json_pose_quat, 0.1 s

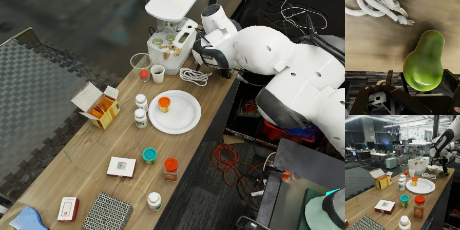R 531 -419 35, -30 -23 -92, 26 -95 15, 82. Camera 372 400 851, 27 -48 -83, -87 -49 0
{"arm": {"position": [0.531, -0.419, 0.035], "rotation": [0.099, 0.974, 0.114, -0.167], "gripper": 0.082}}

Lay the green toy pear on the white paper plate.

{"arm": {"position": [0.538, -0.426, 0.032], "rotation": [0.109, 0.974, 0.112, -0.161], "gripper": 0.078}}
